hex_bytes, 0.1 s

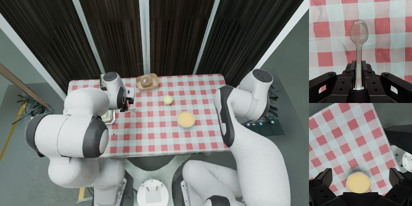R 375 837 393, -1 100 2, -38 2 -92, 85. L -178 1026 518, 10 100 -1, -3 -1 -100, 8. Camera 1160, 0 88 48, 100 0 0

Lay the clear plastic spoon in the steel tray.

80080080080080080000374C7F87FA80382B7DBFE9
